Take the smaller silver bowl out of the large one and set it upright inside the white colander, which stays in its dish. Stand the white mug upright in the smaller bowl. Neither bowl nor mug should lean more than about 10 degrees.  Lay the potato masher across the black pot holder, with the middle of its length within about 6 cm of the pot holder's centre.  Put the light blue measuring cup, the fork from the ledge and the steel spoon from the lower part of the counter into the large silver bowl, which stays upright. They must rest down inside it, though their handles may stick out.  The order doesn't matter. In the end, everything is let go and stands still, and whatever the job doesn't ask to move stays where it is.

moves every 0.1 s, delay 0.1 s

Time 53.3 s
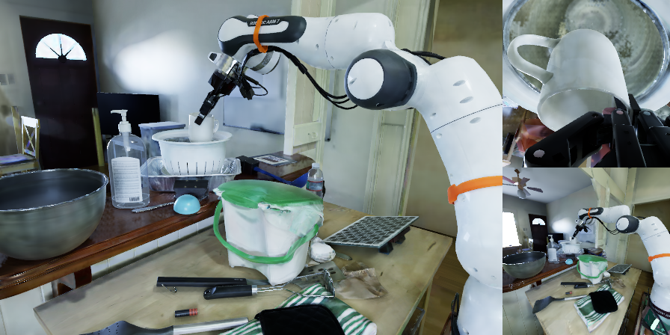C516 R459542506447585505497504400008e569505411

R479528503
R481532502499498500492
R484534502499498499492
R488525502
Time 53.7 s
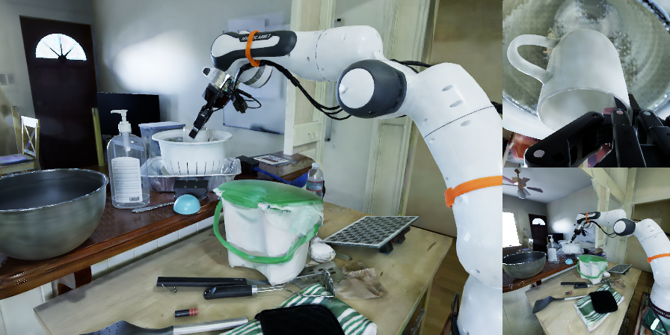C516 R455553506448585502498501400008e566510413

R490524503500499499492
R491522503500499499492
R492520503
R493520502499499500492
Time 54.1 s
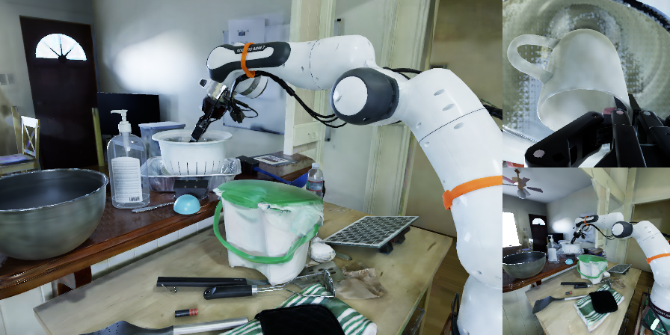C516 R454561506450587500498499400008e565513415

R494516502
R494513502500499500492
R494506502
R495503502
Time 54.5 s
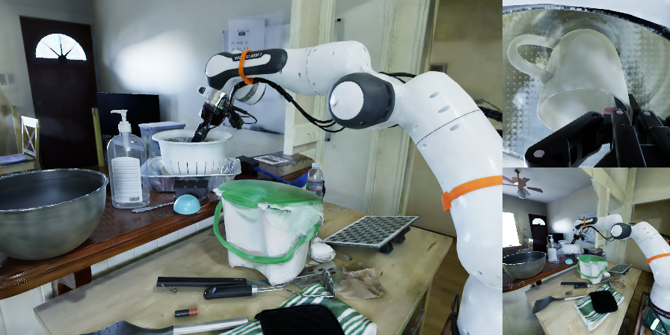C516 R453565506451587499498498400008e564515415

R495503501501499501514
R496503500501499500512
R496503500501499500511
R496505500
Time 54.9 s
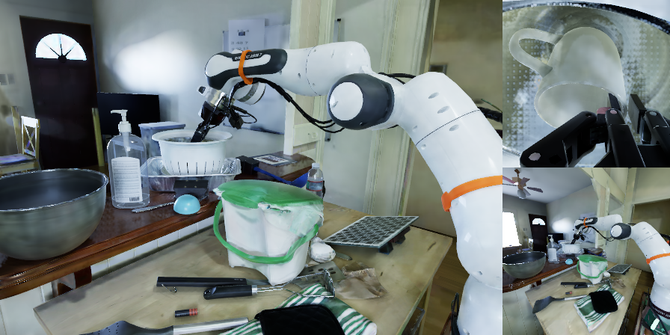C516 R453564507450587499499498400021e564515416

R497506500
R498506500
R498504500
R499502500
